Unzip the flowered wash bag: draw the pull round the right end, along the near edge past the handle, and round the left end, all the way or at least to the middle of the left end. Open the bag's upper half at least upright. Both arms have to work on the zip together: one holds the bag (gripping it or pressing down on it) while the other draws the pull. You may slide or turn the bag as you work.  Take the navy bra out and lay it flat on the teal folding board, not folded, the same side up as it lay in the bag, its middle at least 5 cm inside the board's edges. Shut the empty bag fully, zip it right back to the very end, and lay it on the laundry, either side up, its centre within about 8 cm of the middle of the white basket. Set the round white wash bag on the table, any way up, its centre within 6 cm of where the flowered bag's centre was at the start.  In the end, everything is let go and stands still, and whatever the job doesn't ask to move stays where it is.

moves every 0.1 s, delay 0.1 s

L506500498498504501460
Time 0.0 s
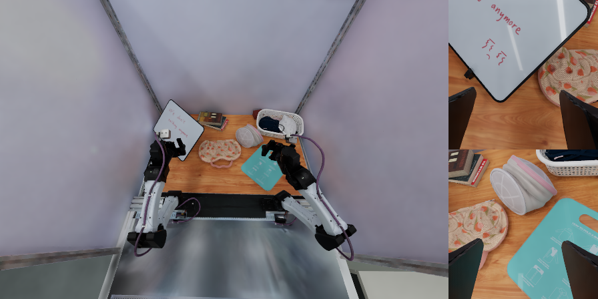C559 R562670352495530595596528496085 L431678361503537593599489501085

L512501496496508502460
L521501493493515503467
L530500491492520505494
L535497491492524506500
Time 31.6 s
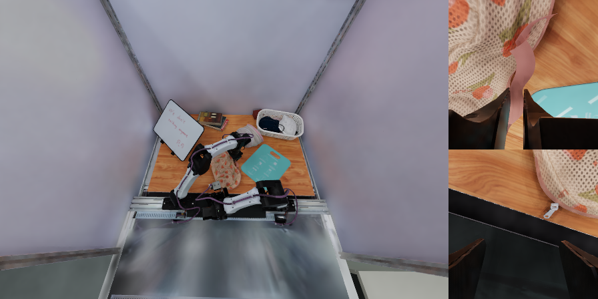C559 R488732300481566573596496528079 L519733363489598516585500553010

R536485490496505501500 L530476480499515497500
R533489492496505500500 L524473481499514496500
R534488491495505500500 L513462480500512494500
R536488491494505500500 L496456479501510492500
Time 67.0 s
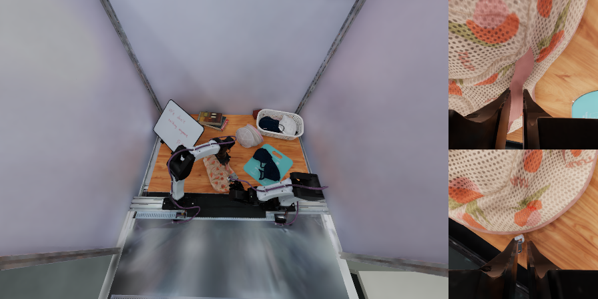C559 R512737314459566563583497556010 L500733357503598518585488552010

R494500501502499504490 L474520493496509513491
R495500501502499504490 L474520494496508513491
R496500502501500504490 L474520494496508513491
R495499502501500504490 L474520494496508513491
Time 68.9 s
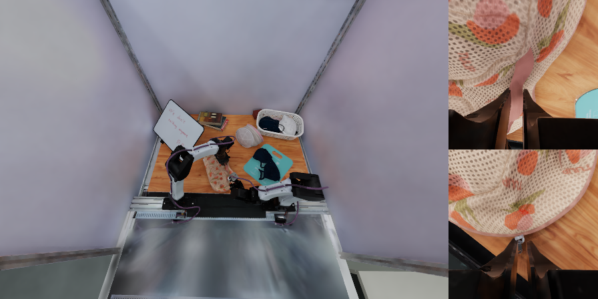C559 R513738316453563562579499561010 L499733356506598520586485549010

R485493515504466505490 L461521486497516509491
R480494512505463506490 L459521484497518509491
R476494511506462508490 L459521482497519509491
R473494511507462510490 L458520481497520508491
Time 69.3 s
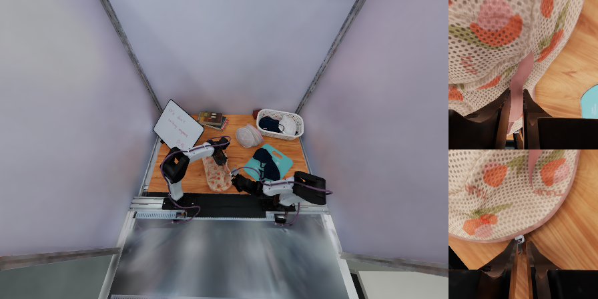C559 R513738324439560552565500576010 L496733356513597522588479542010

R470494511508462512490 L459520480496521508491
R469494511508462513490 L461520479496521508491
R467494511508466514490 L463520479495522508491
R465494512507470514490 L464520478495522508491
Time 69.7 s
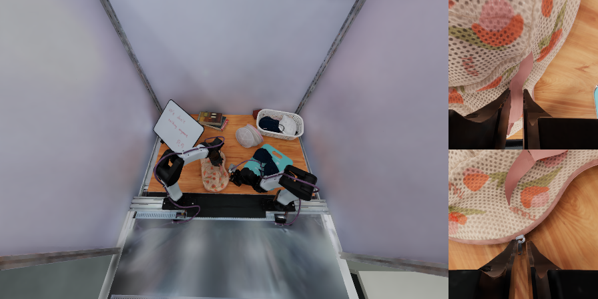C559 R508738331422550537543502590010 L491733355519595524590474533010

R464494513507476514490 L465520477495523508491
R465494514506481514490 L467519477495523507491
R470494516506487513490 L470519478494523507491
R473494518505491511490 L473519478494523507491
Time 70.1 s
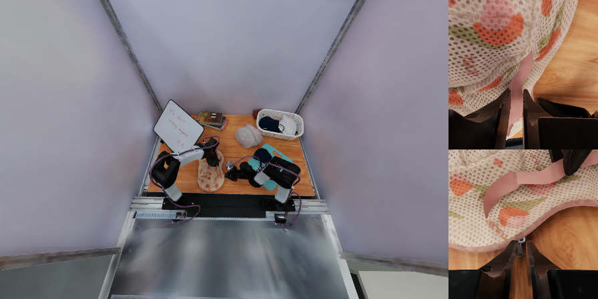C559 R499738338411537525528502596010 L486733355524594524593471522010

R480495520504495509490 L477518479494522507491
R485495523504500508490 L478518478494522508491
R493495523503505507490 L480518479494523507491
R499495524503509506490 L482517479494524507491
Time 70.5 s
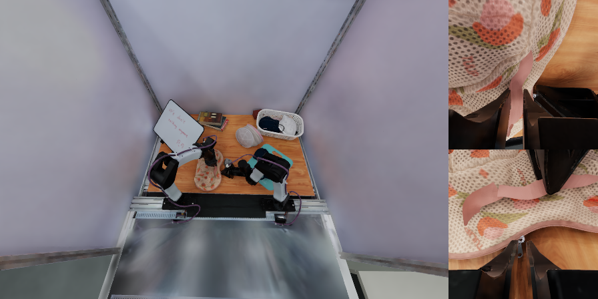C559 R493738342407529524525502597010 L483733355527594522595470512010

R507496527503515504490 L484517481495525507491
R514496532503520502490 L485516483495527507491
R520497533502523499490 L485516485495528507491
R524497531501524498491 L484516485495528508491
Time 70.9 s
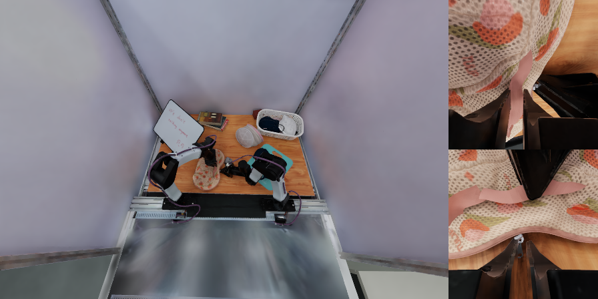C559 R493738346408525531533503594010 L484733354532593520595468497010

R525497529501524496490 L482516486495527509491
R522497524501520496490 L480516485495523510491
R522498522501517495491 L479516485495521511491
R522499520501515495491 L478516486495519511491
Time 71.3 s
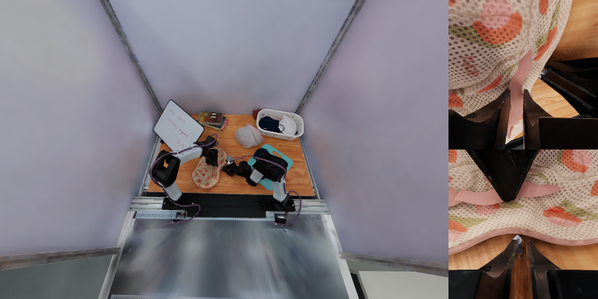C559 R496738349414526544546504589010 L485733354536592515592467481010

R522500518501513495491 L479516487495519511491
R521498516501511495491 L480516488495518511491
R520498514500509495491 L482516489495518510491
R517497512500507496491 L483516490495516509491
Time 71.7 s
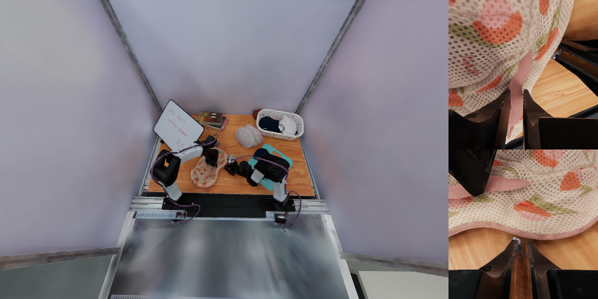C559 R500738353420529552556503583010 L484733353535593512591469471010

R512498508501504496491 L484515490495513508491
R508498505501502497491 L484516489495510508491
R506497503 L485515490495508508491
R505497503 L486515490495507507491
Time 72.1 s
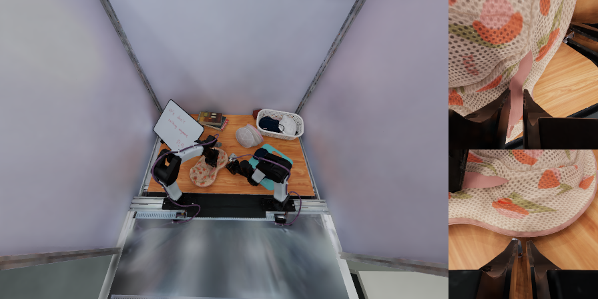C559 R502738355423531556560502580010 L483733353534593509589471465010

R504497502 L486515491495507507491
R503498501 L486515491495506507491
R502499500 L486515491495506507491
L486515491495506507491
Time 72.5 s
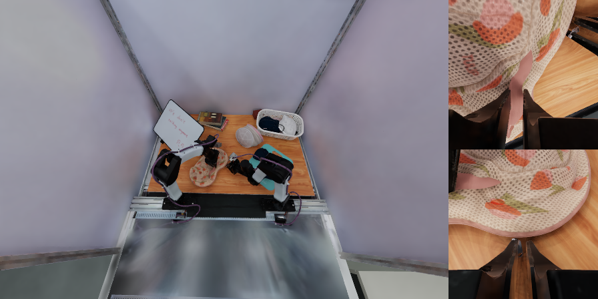C559 R503737355424531557561502579010 L483733353534594509589471464010

L486515492495505507491
R499499499 L486515492495505507491
R498499498 L486515492495505507491
R498498498 L486515493495504507491
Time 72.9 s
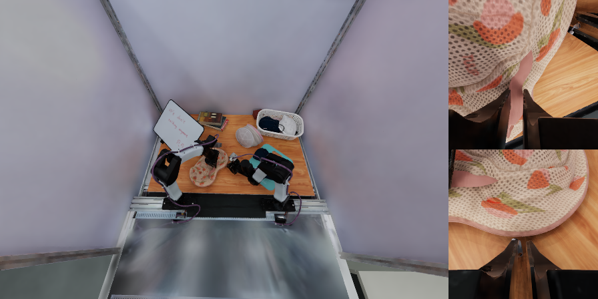C559 R504738355425532557561500579010 L483733352534594508588471463010

R498498499 L486515493495504507491
R498498499 L487515493495504507491
R498498500 L487515493495504507491
R498498500 L487515493495504507491
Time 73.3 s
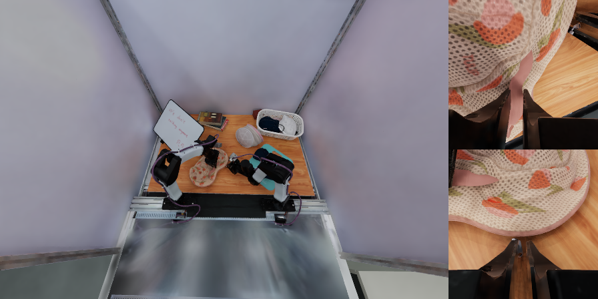C559 R504738355424532557560500580010 L483733352534594508588471463010

R498498500 L486515493495504507491
R498498500 L487515493495504507491
R498498500 L487515493495504507491
R498498500 L487515493495504507491
R498498500 L487515493495504507491
R498498500 L487515494495504507491
R498498500 L487515493495504507491
R499498500 L487515493495504507491
R499498500 L487515493495504507491
R503498501500504501491 L488514494496509507491
R508498503499507500491 L489514495496514507491
R515499504499512500491 L492513495496521507491
R521499506499516500491 L495511495496527507491
R524502506499514499491 L498511492497531506491
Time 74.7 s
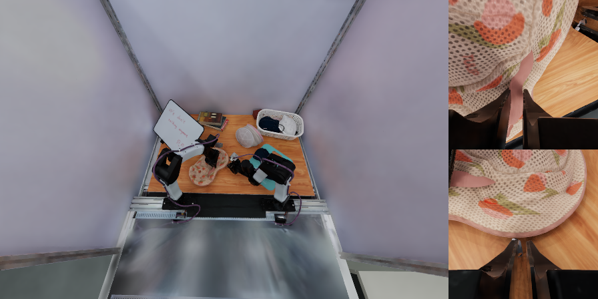C559 R505737355426532560563500578010 L483733353533594505585472456010

R526504506500511499491 L498510489498533506491
R526504504500507499491 L498510485498534506491
R526502504500504500491 L500509482498535505491
R524499503501501501491 L499509479498536505491
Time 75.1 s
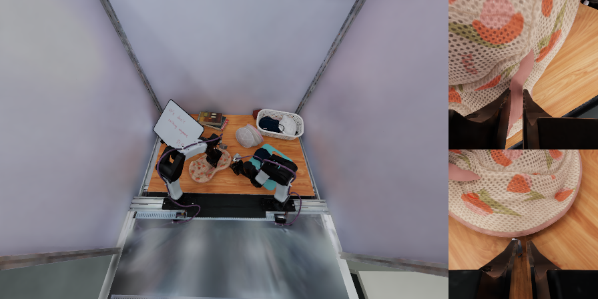C559 R511738355431533564568500574010 L484733352531595498573474436010

R521499501501498501491 L497508477498536505491
R518499498501494501491 L494508477499535505491
R517499497501491500491 L493507478500535505491
R516499495501490500491 L490507481501534505491
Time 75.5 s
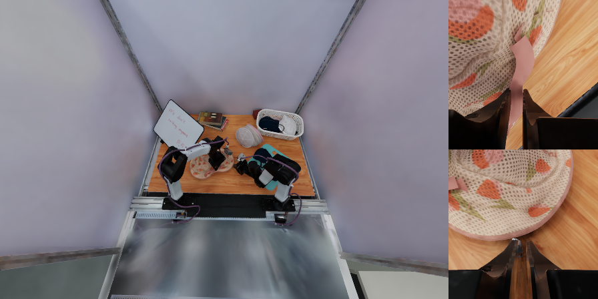C559 R517738355429533562566501575010 L486733347528595490552476418010

R514499493501489500491 L488506483502535505491
R512500491501489500491 L485506487503534505491
R510500490501488500491 L483506487503535505491
R509500491501486499491 L482506487503535505491
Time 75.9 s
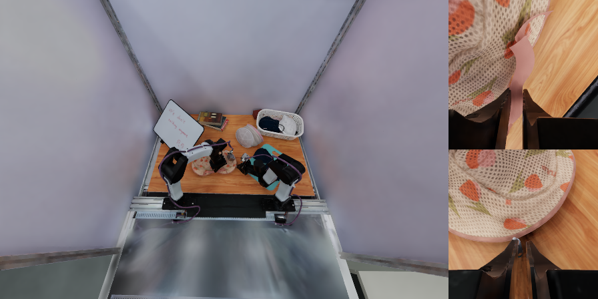C559 R522737354424532556560502580010 L485733344524596487528480406009

R508500492501485499491 L482506487503535504491
R507501492500483497491 L482507487504534504491
R506502492498481495491 L482507487504534504491
R505502494497479492491 L482507487504532504491
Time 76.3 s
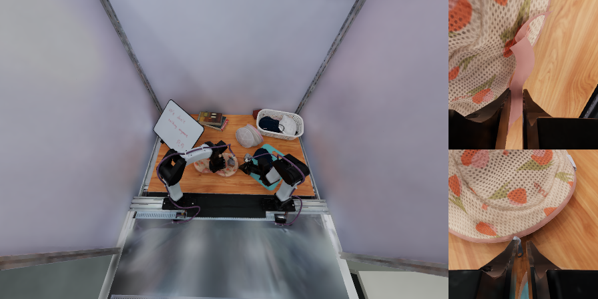C559 R526737352417532546550502587010 L483733342521597487502487401009

R504503498496478489491 L482507489504531504491
R504505499495476487491 L484508490503529503491
R505510498494475485491 L485507491503527503491
R505512496493474484491 L487507492502525503491
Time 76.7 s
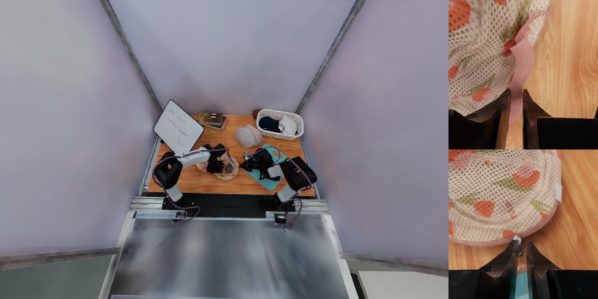C559 R526734354413539531532498595010 L480733340518598489480492402009

R506513494492475482491 L488507492502523503491
R505515492491475482491 L489508492501521503491
R505518490490474482491 L490508492501519502491
R503519490491473484491 L491508491499517503491
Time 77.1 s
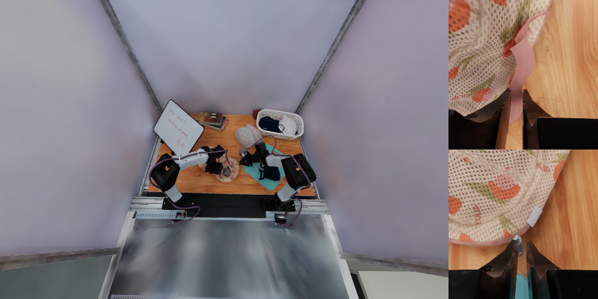C559 R526732358414550511509494599010 L479733341518598491465497406009

R502517492493473485491 L491508489498515503491
R499515494494472488491 L491508490498513504491
R498513495495473490491 L490508490498511505491
R499511495496478493491 L490508490497510505491
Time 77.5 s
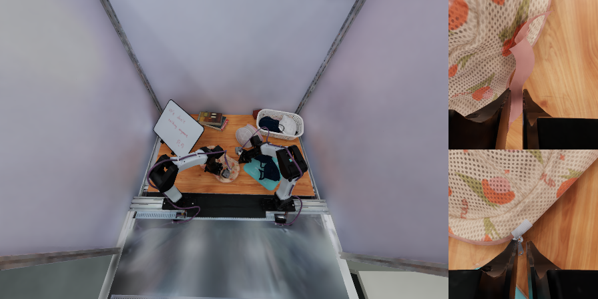C559 R524734360421560489484497599010 L478733341518598493458501409009

R498508497497482495491 L491508489497510505491
R498506498499486497491 L491508489496510505491
R495505501499488497491 L491508489496510505491
R495506503499490498491 L492508489496510505491
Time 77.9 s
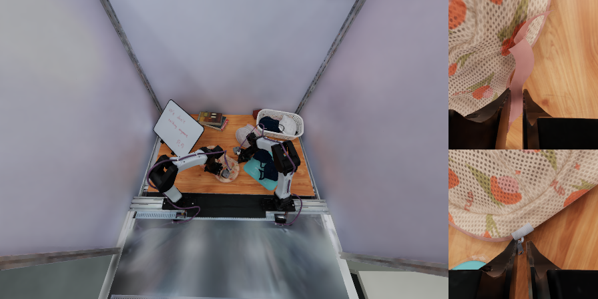C559 R524735361426563476469500595010 L478733342518598494457502410010

R493506505499490498491 L493507489496509504491
R493505507499490498491 L493507489496509504491
R494505506499492499491 L494507489496508504491
R495504505500495500491 L494507488495508503491
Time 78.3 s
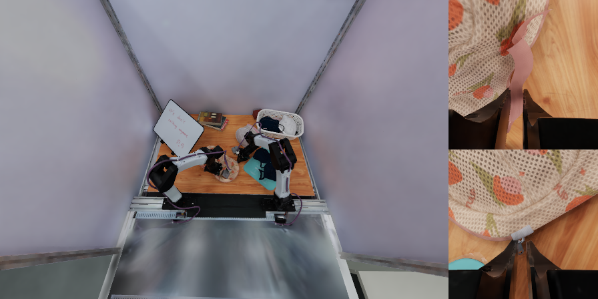C559 R523736362429564469461502592010 L477733342516598494456502410010

R496504503500497500491 L495507488495508503491
R496503503 L495507488495508503491
R496503503 L495507487495508503491
R496503503 L495507487495508503491
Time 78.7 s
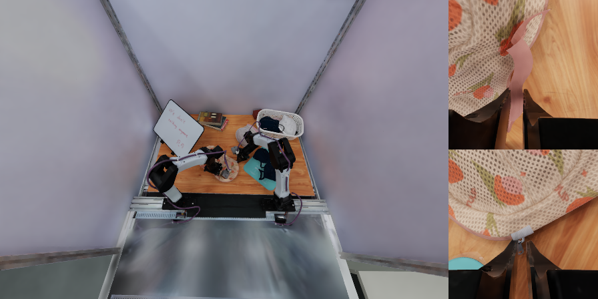C559 R523736362430564468460502591010 L477733342516599495456502410010

R496503503 L495507487495508503491
R497503503 L496507487495508503491
R498502502 L496507487495508503491
R498500501 L496507487495508503491
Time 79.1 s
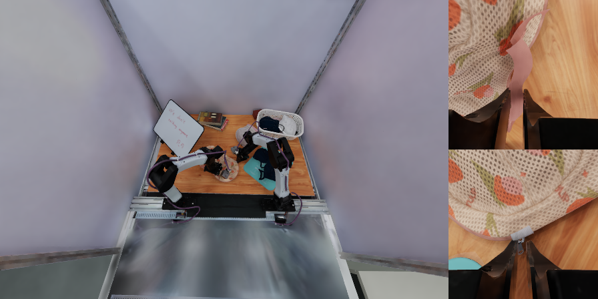C559 R522737363431564467459503591010 L477733342516599495456503410010

R498499501 L496507487495508502491
R498499501 L496507487495508502491
R498499501 L496507487495507502491
R498499501 L496507487494507503491
R499499502 L497507487494507502491
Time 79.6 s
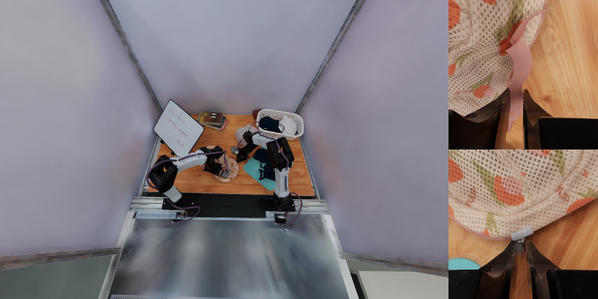C559 R522737362431564466458503591010 L477733342516599495455503411010

R499499502 L497507487494507502490
R499499501 L497507487494507502490
R499499501 L497507487494507502490
L497507487494507502490
L497507487494507502490
L497507487494507502490
L497507487494507502490
L497507487494507502490
R500500501500500501517 L498505492496504501524
R500500501500500500517 L500502497499502500525
R501500499500500500515 L500502497499501500522
R505501490494501498500 L505499501
R511502487492502497500 L507485503
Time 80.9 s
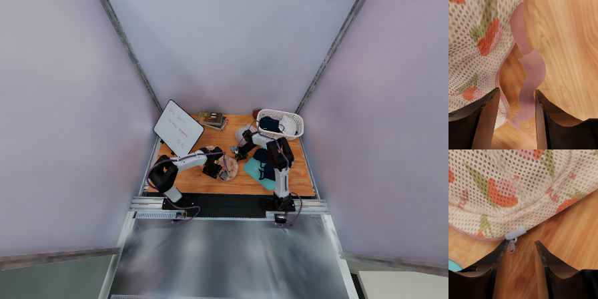C559 R520737367429565471457493590026 L475733340513599492453499412034

R515501489491502497500 L507471503
R517497491492501497514 L507457504
R519492492492501497514 L510444507503499495500
R519489495493501497510 L509440506503499495500
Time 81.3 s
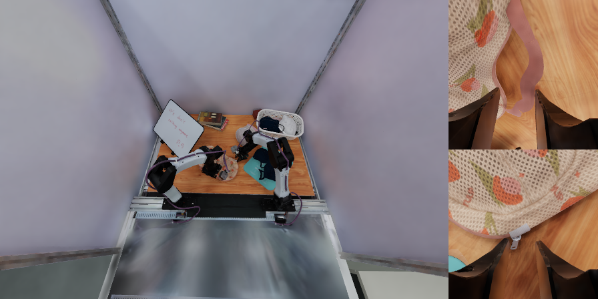C559 R522736366430564470456494590034 L474728340511599491453498412034

R515473492493501497500 L499442502502492494500
R512458489493501497500 L490444500502486492500
R505453478493505496500 L483452499503480490500
R501451467494509496500 L481459501504476488500
